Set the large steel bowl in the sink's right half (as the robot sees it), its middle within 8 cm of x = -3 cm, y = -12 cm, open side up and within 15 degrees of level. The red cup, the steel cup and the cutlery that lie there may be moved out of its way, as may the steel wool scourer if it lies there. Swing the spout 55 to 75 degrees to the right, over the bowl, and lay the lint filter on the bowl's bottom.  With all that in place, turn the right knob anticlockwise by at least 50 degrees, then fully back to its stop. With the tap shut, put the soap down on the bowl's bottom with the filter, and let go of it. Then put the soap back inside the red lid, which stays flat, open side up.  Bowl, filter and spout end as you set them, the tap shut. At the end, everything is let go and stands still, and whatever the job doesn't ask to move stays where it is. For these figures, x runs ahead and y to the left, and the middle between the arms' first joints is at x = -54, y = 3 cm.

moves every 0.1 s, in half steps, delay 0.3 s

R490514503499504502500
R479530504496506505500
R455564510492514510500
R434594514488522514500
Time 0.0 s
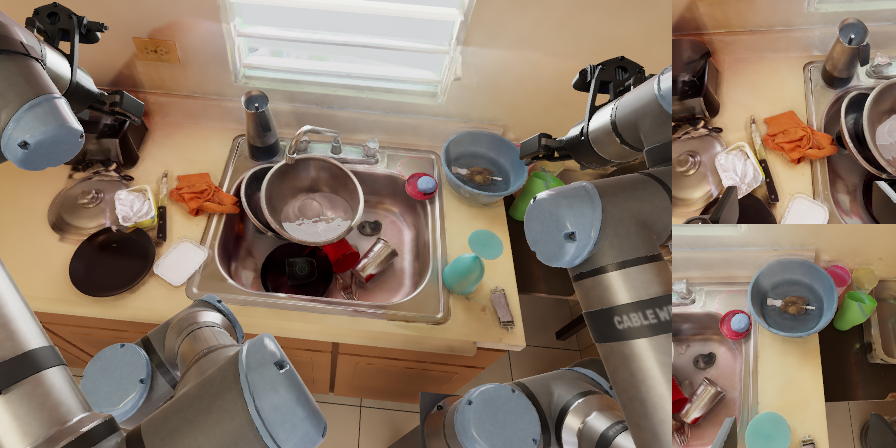C556 R591631370506587549599498490088 L404628386502587549600502491088

R412624520484528519500
R398646523480534522500
R389660524479536524500
R382668525479538526500
R378672524479538526500
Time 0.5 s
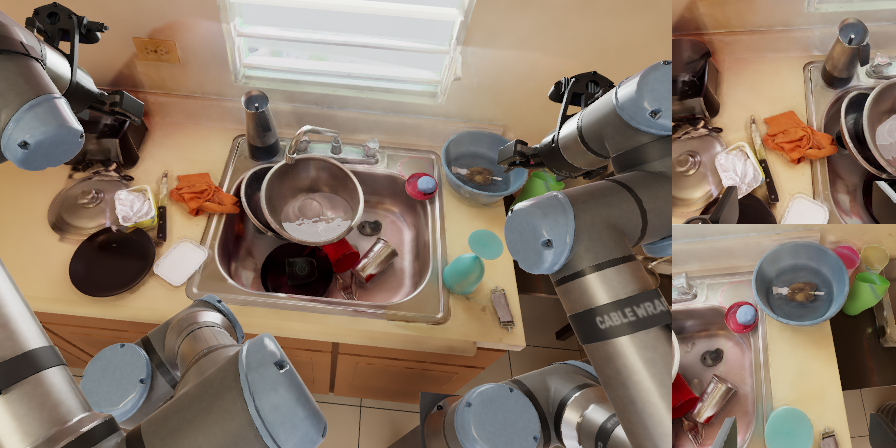C556 R584641371505590544598503482088 L404628386502587549600502491088

R378674524479540526500
R378674524477540525500
R378674524476540527500
R378676524476540527500
R380676524476540527500
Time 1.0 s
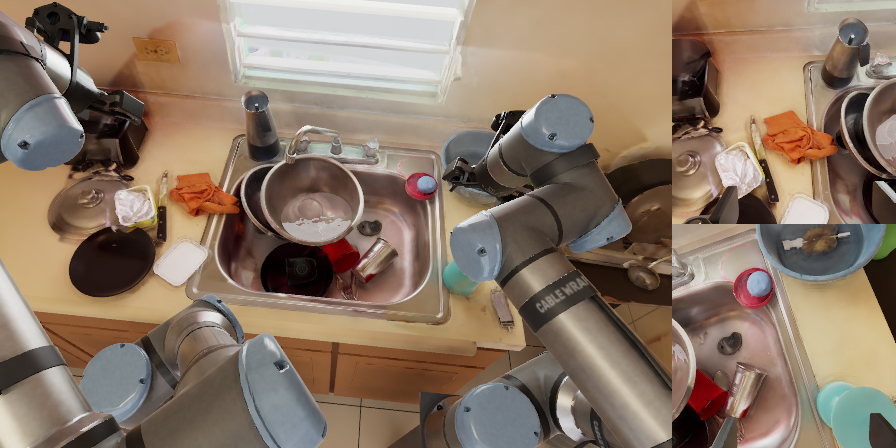C556 R566665375500594534592513462088 L404628386502587549600502491088

R390680526479534524500
R401684526483530521500
R415688528488522514500
R429694531492514510500
R442688530496508505500
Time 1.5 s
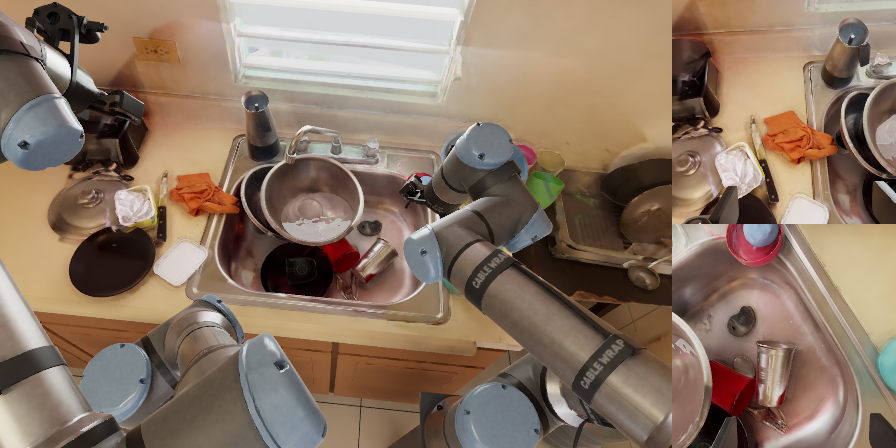C556 R548692379493597523580519443088 L404628386502587549600502491088

R453684530
R466652525
R475624520
R484582513
R491550507
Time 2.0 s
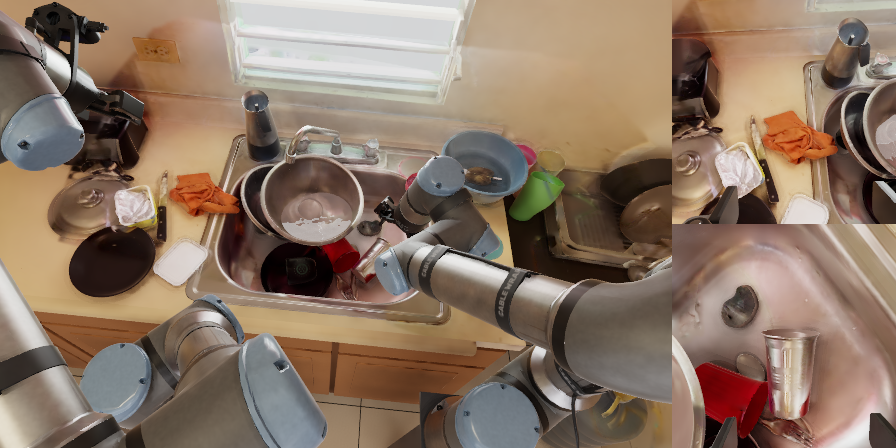C556 R537722385490598519574521436088 L404628386502587549600502491088

R497528503
R499514502
R500508500
hold
hold
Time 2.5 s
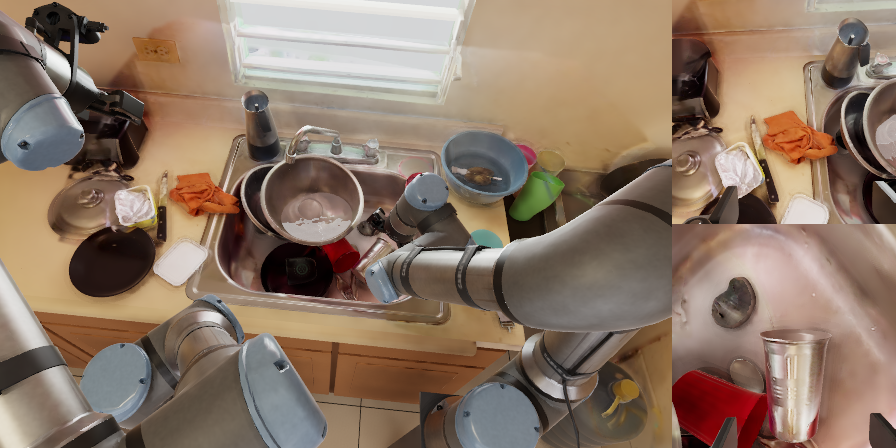C556 R535732387490598519574521436088 L404628386502587549600502491088

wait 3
R498514504
R498532506500502500500
R494560510500506500500
R492582514500508500500
R491592516500508500500
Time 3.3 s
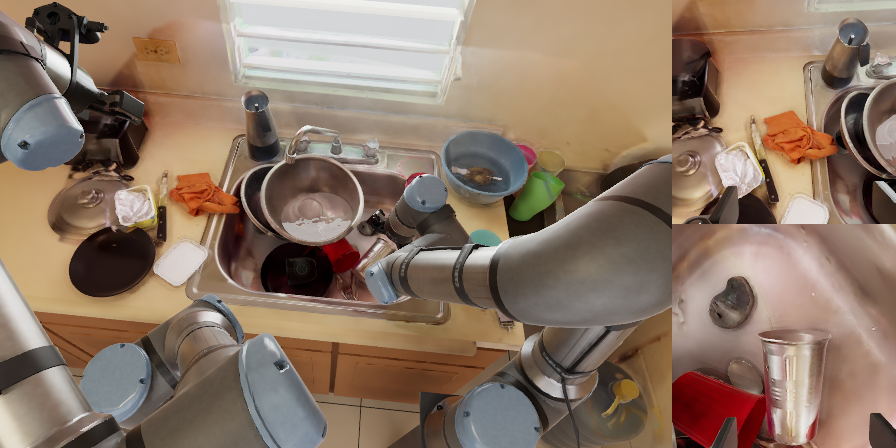C556 R535733387490598519574520436088 L404628386502587549600502491088

R491596516500508500500
R491592516
R491586516
R491582518
R491578518
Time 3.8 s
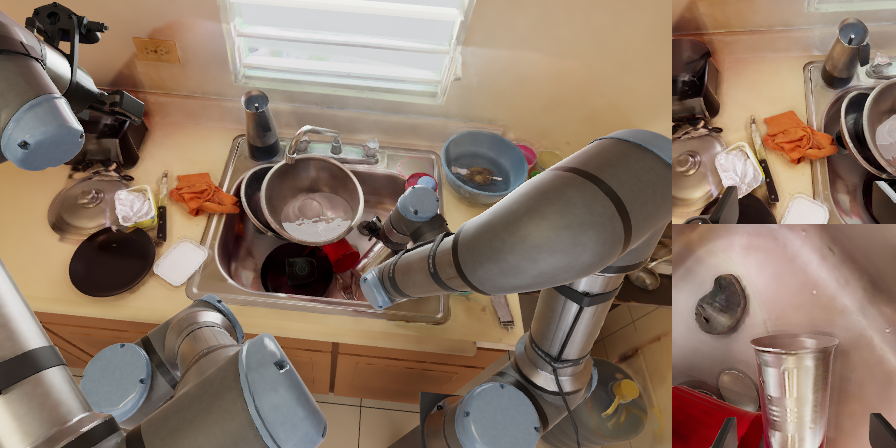C556 R534745388491598520572520433088 L404628386502587549600502491088

R491572516
R491568516
R495550513
R496534509
R498518506500500500460
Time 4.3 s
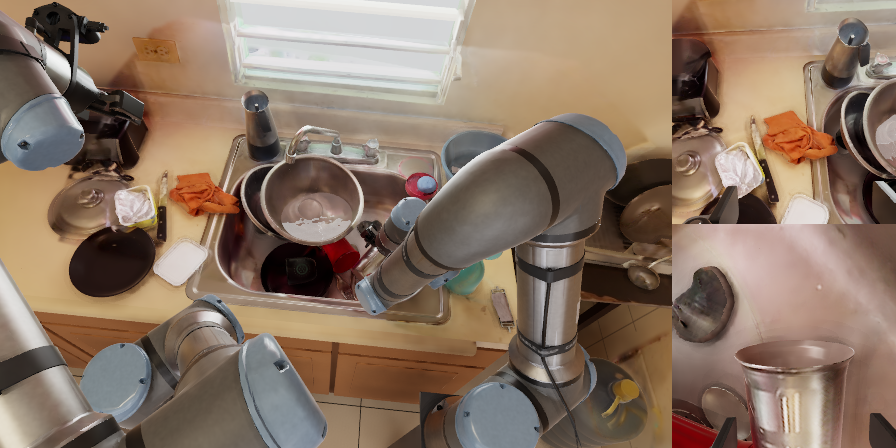C556 R533757391491598520571520432088 L404628386502587549600502491088

R498508504500500500460
R500504504500500500460
hold
R501500503500500500460
R499500502500500500460
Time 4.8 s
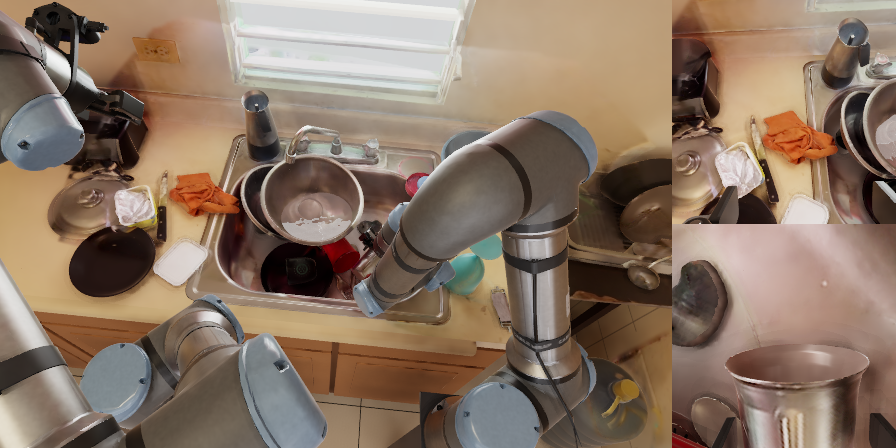C556 R532762391491598519571520432081 L404628386502587549600502491088

R500500500500500500460
R501500498500500500460
hold
hold
hold
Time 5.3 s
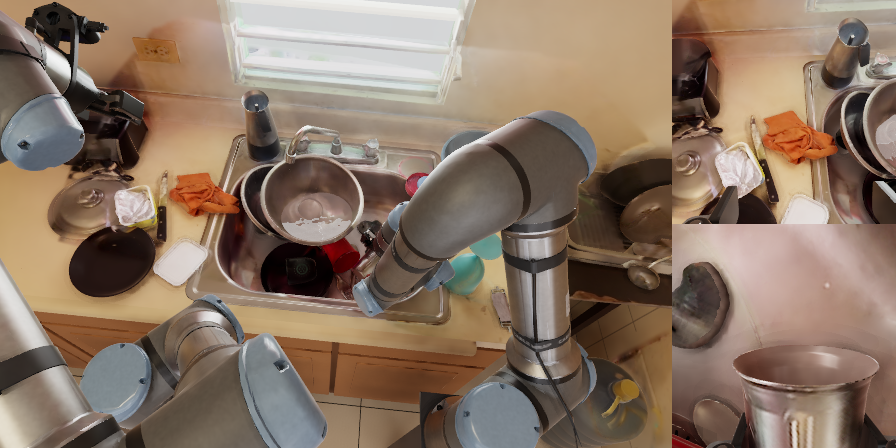C556 R532762392491598520571520432070 L404628386502587549600502491088

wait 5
R506484502
R509466504
R515442511
R520420515
R525398523498506499490
R530380532496510498490
R535360542494518498490
R541344549493522497490
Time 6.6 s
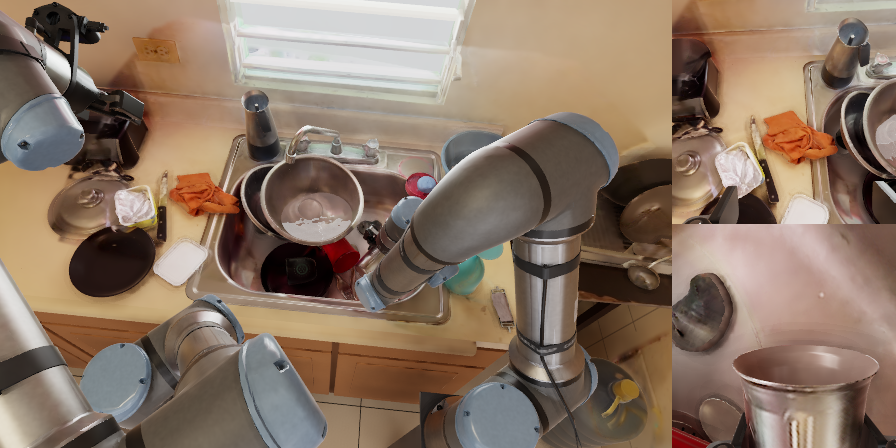C556 R534757392491598519571520432070 L404628386502587549600502491088

R548338552493526497490
R555336551491530494490
R571348542491530494490
R586360533491532494490
R612384518490532494490
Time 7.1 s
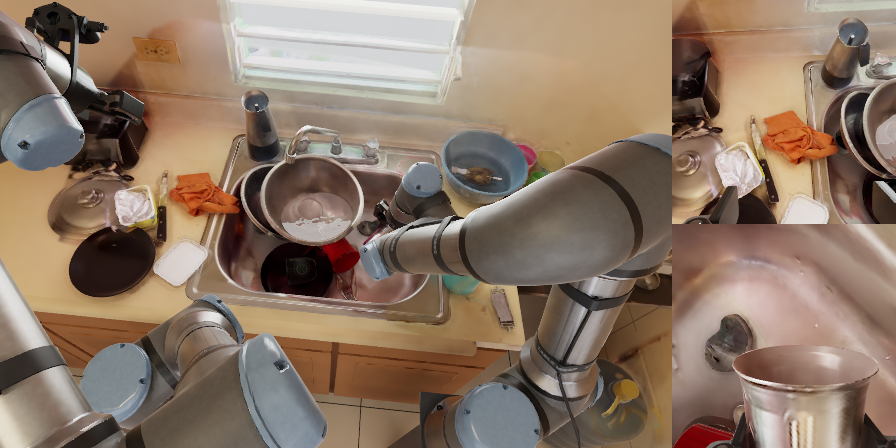C556 R540737398494598517565516426070 L404628386502587549600502491088

R634406505490534494490
R660430490490534494490
R677448479490534494490
R689460471490536494490
R696468465490534494490
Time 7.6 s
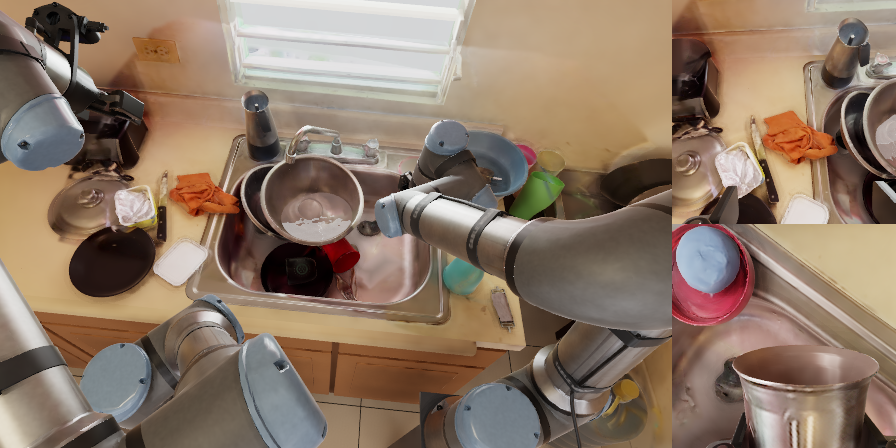C556 R556717402501599511551509414070 L404628386502587549600502491088

R694476465490534494490
R690482463490534494490
R657506465491526494490
R628530466495520496490
R590556470497512497490
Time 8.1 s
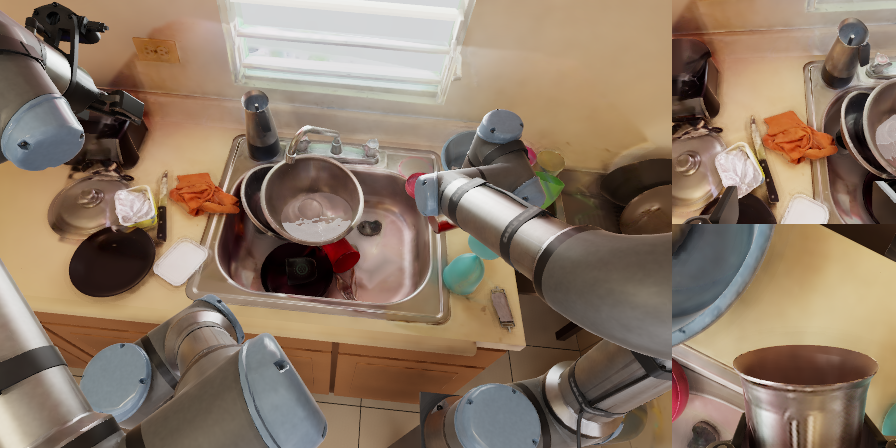C556 R585712397506600504535502406070 L404628386502587549600502491088

R563576472498506499490
R540576477
R524570484
R515550491
R506532496
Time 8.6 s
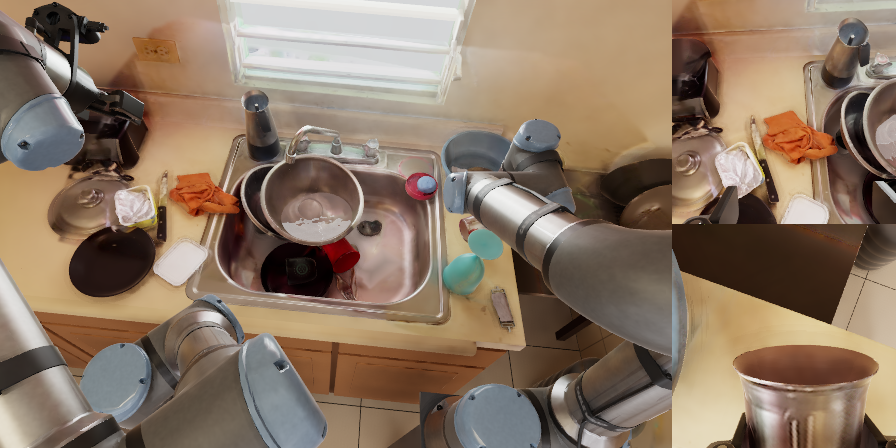C556 R600718393508600502527500404070 L404628386502587549600502491088

R503516499
R500508500
hold
hold
hold
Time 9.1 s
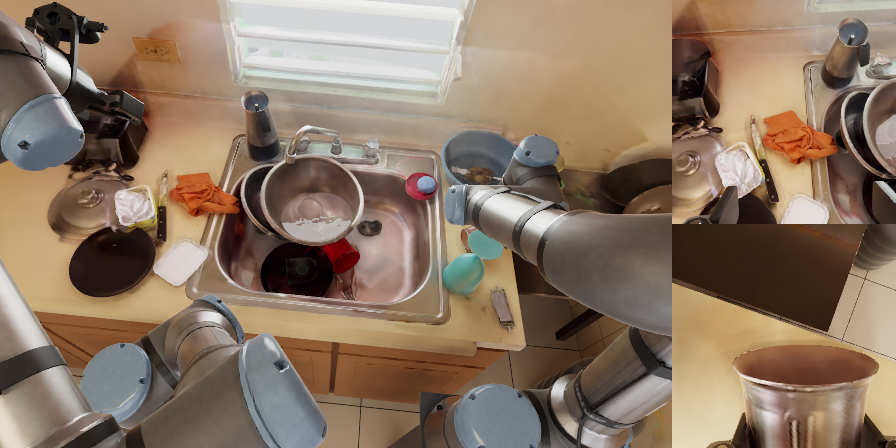C556 R603725391508600501527499404070 L404628386502587549600502491088

hold
hold
R500498500500500500518
R500498500500500500518
R500498500500500500518
R500498500500500500518
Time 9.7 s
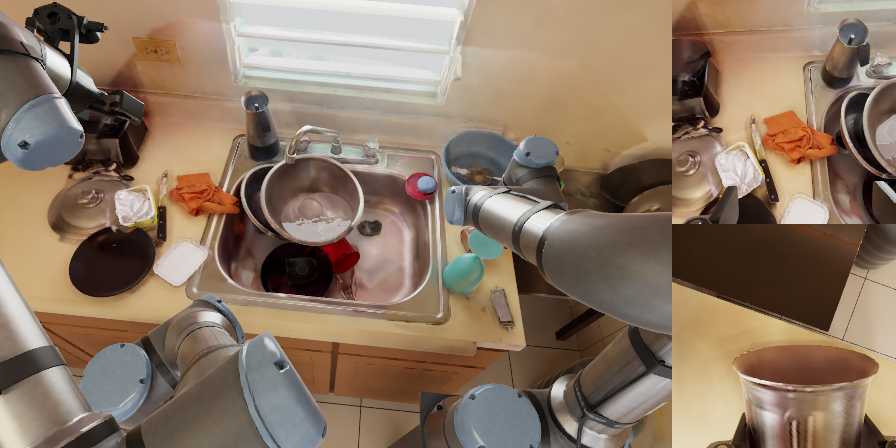C556 R602725391507600501527499404070 L404628386502587549600502491088

R502498501500500500519
R502498501500500500506
hold
hold
hold
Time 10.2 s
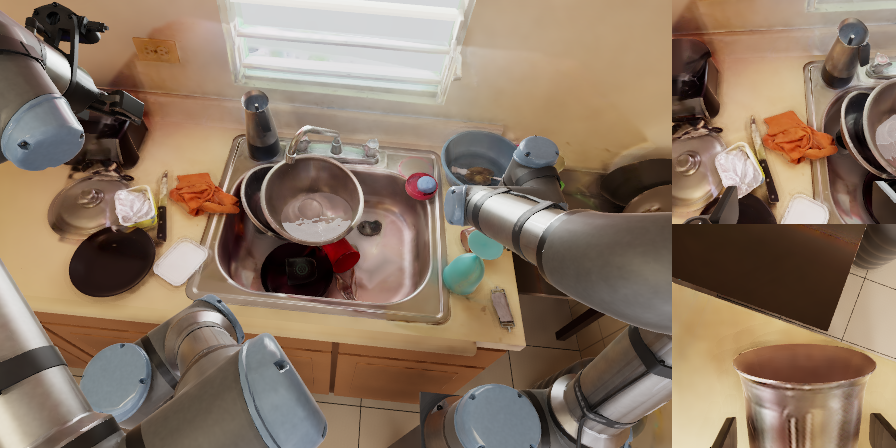C556 R603725391507600501527499404087 L404628386502587549600502491088

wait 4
R498482499 L515512500499498502500
R496464500 L531524498499496502500
R495432496 L567552495498490506500
R495404491 L598574493497484507500
R504396474502522501500 L627598489496480509500
R514394454502544501500 L649612490497476512500
R529410428503570503468 L663622487497474514500
R542424407505590504469 L669628487497474514500
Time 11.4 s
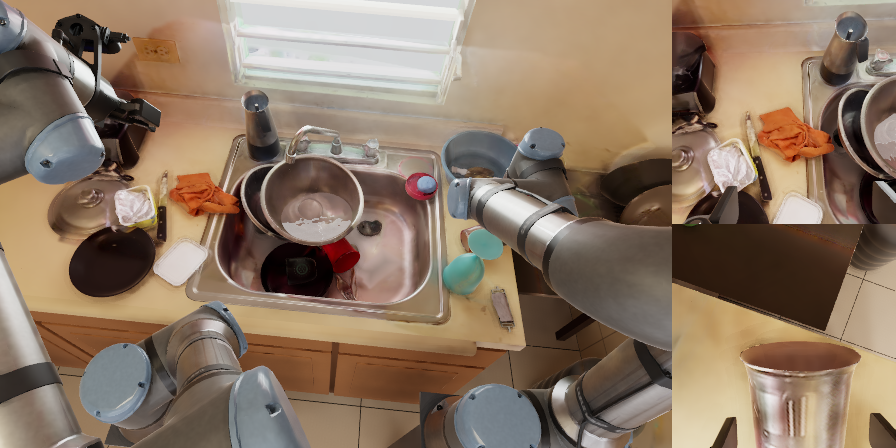C556 R603718391507600501527499404087 L411633385499587548600504495088

R546440393504604506469 L675630485497474514500
R546454383504612506490 L675632485497474514500
R537468383504616506475 L677632484497474514500
R528480384504616506490 L677632484498474514500
R513496389503618508500 L677634484498474514500
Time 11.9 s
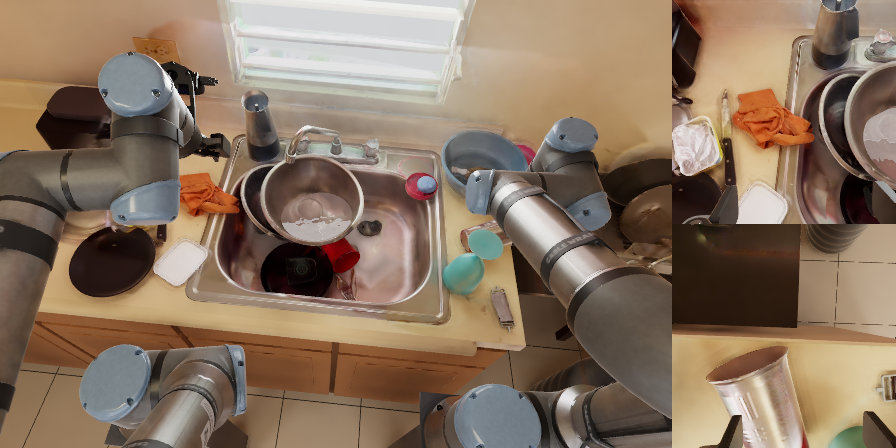C556 R607704381506600501491502400073 L434651384488588545599510508088

R503510393503618508500 L678634482498472514500
R490522399503618508500 L678634482496472516500
R480532401503618508500 L679632485497472514500
R472538404504618506500 L679632485496474516500
R469542407504616506500 L677634484496474516500
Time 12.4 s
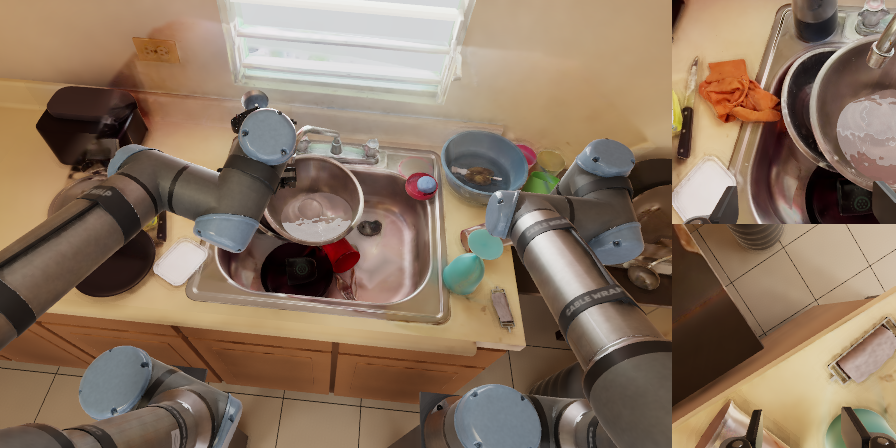C556 R610701364503600501436502423056 L461671382475588540596517521088

R472538421504600506500 L677634484496474516500
R475534434502584505500 L677634484496474516500
R482524454501558503500 L674636487497474514500
R488516471501536503500 L669638487497474514500
R493510484500520500500 L649650500497478512500
